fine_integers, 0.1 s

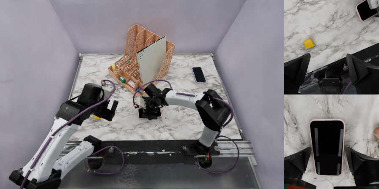R 228 -4 21, -4 49 -87, 100 9 0, 84. L 169 227 194, 50 -24 -83, -44 -90 0, 85. Camera -110 44 851, 49 -1 -87, -1 -100 0
22772,-370,2121,-18370,-20016,-4859,8433,16864,22683,19370,28143,-6460,8574,8461

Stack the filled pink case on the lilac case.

22772,-343,2126,-18367,-20016,-4869,8036,16850,22666,19356,28139,-6485,8547,8480
